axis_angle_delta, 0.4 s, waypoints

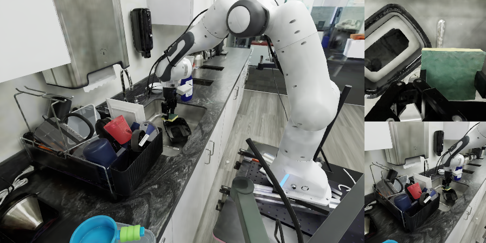R 614 -113 195, -4 14 -99, -10 98 15, 65. Camera 94 670 741, 42 -74 -53, -87 -49 0

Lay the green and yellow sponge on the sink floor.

position: 4.5 9.4 -2.8; rotation: 0.89 0.39 0.22 4.9; gripper: 2.6
